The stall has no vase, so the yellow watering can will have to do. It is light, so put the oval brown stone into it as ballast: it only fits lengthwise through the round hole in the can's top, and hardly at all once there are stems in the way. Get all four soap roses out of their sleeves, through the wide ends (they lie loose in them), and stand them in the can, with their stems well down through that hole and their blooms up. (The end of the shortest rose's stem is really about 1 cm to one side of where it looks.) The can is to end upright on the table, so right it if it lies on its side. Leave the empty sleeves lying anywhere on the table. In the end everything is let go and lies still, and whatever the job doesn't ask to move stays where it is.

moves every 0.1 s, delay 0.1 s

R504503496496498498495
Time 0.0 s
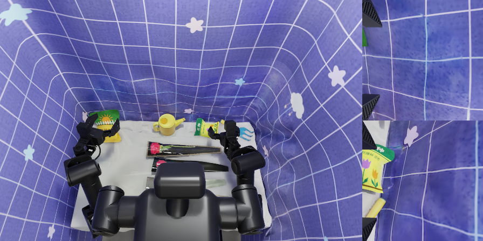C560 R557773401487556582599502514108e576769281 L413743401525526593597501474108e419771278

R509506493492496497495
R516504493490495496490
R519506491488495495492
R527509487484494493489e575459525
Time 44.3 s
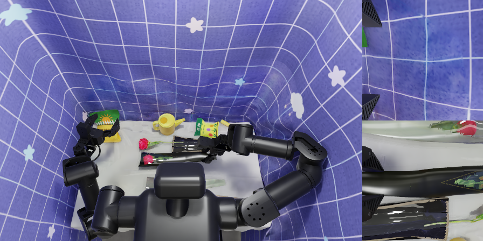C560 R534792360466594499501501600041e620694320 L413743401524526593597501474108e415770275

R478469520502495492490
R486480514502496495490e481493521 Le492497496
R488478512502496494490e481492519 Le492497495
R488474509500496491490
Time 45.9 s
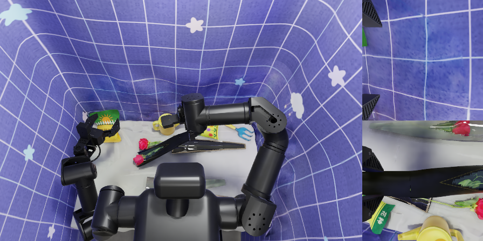C560 R516753376509600501480500598041e578662342 L413743401525527593596501474108e411768273

R510469509502497495490e494471485 L512506489496506504500
R520476505502499497490 L513508487495507505500
R529482501 L517510483494509507500
R529485499 L515509485494508506500
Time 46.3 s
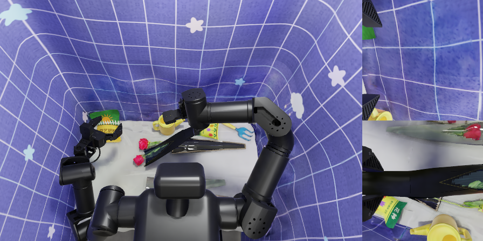C560 R523743378514599503477500597041e579654336 L418746396532535588593505464108e405765270

R529493496500501502490 L516509485494508506500
R533501492500502504490 L517509485494509506500
R535504491499503504490 L518510484494510506500
R533507491499503504490 L517510484494509506500
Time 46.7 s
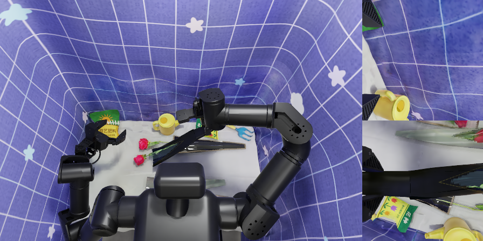C560 R534741377512599503479500598041e591653331 L424750391538545581588509454108e399761269

R532511489499504505490 L517511484494509506500
R532513488499504505490e538522479 L518511484494509506500
R520508493500503503490e524516487 L511507490496506504500
R518511491499503504490 L512507490497507504495
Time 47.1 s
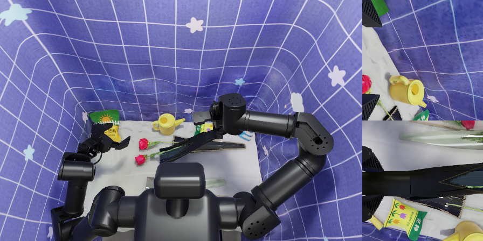C560 R548745373505600501484500599041e608661322 L431754384544555571580511442108e391755269

R524516490499503505490 L515511487495509505495
R529519488499504506490 L517513484494510505500
R518511491499503504490 L511508490497506503500e488487499
R515514491499503504490 L511509490497506503493e488487499
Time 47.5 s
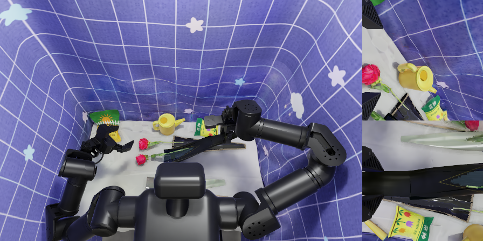C560 R557751370498600500488500599041e618669314 L436758380548562562573512432103e386750270

R518521491500502506490 L513513488496509505493
R521527488499503507490 L516515486495511505495
R513517491499503505490 L510511490497506503500
R511518491499503505490e513528479 L510511491497506502490
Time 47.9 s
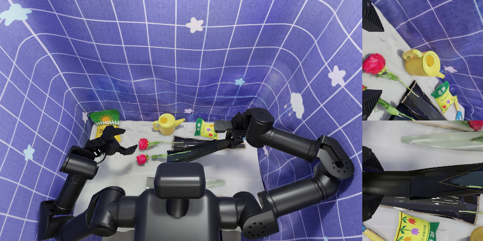C560 R564760367491600499492500600041e626679305 L441762375551568553564512424097e381745271

R515523491500502506490 L514514488496510503490
R518530486499503508490 L515517486495511504492
R511519490499503506490 L509512491497506502500
R510520490499503506490 L510512492498507502488
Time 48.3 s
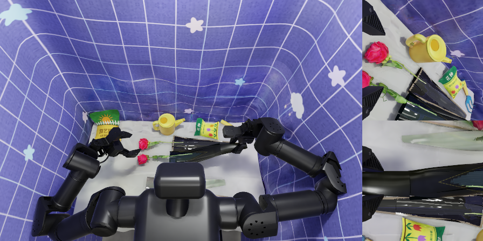C560 R571768364483598500495499600041e631692294 L446767371554572544554511416087e378741273

R515525491500502506490 L513516489497510503488
R518531487498504508490 L515519486495512503491
R515532488498504509490 L516520487496512503482
R513533489499504508490 L516521488496512503485
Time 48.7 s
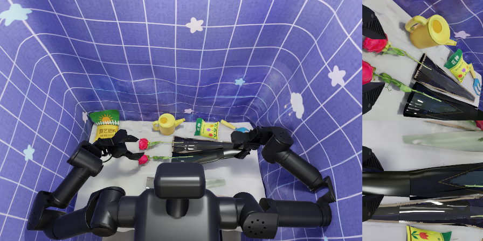C560 R576779360473596500498499600041e633703283 L452773367556576532540509409075e375736276

R511529491500503507490 L514519488496511502489
R509530491500503508490 L514519489497512502482
R509531492500503507490e499503489 L514520488496512502485
R508528491499503506490e500498494 L512518489496511502489
